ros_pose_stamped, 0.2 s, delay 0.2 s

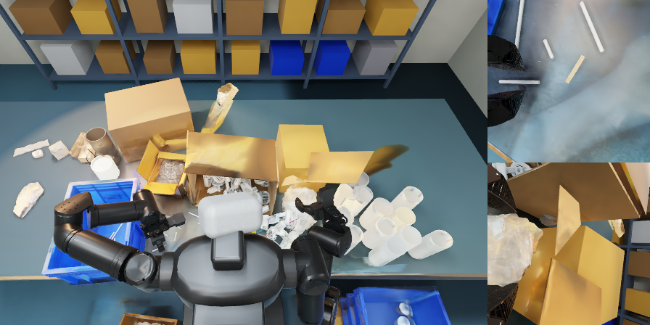R 385 -342 216, 81 19 -56, 26 -96 5, 92. L 232 332 20, -5 9 -99, -90 -44 0, 25. Camera -189 -20 1315, 56 -3 -82, -3 -100 2
right_pose: {position: {x: 0.3846, y: -0.3424, z: 0.2161}, orientation: {x: -0.875, y: -0.126, z: -0.466, w: 0.041}}
right_gripper: {position: 0.0924}
left_pose: {position: {x: 0.2321, y: 0.3325, z: 0.0201}, orientation: {x: -0.847, y: 0.530, z: 0.044, w: 0.026}}
left_gripper: {position: 0.0248}

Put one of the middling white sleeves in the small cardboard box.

left_pose: {position: {x: 0.2313, y: 0.3326, z: 0.0146}, orientation: {x: -0.846, y: 0.530, z: 0.045, w: 0.026}}
left_gripper: {position: 0.0256}
